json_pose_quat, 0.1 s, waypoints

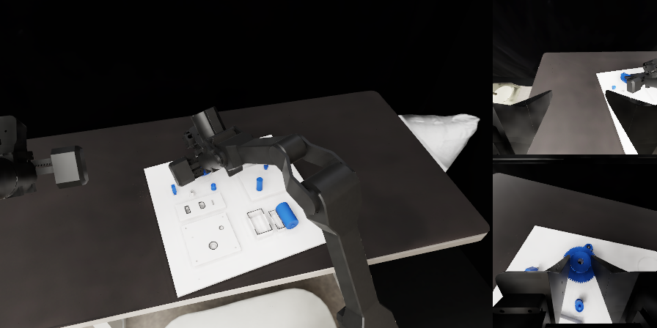R 521 -32 56, 65 27 -71, 38 -93 -1, 29. L 353 248 268, 74 0 -68, 0 -100 -1, 85. Camera -122 -4 708, 67 -16 -72, -23 -97 0
{"right": {"position": [0.521, -0.032, 0.056], "rotation": [0.077, -0.907, -0.177, -0.374], "gripper": 0.029}, "left": {"position": [0.353, 0.248, 0.268], "rotation": [0.004, -0.916, 0.004, -0.402], "gripper": 0.085}}

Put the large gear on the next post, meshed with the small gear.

{"right": {"position": [0.521, -0.033, 0.046], "rotation": [0.077, -0.908, -0.177, -0.373], "gripper": 0.022}}
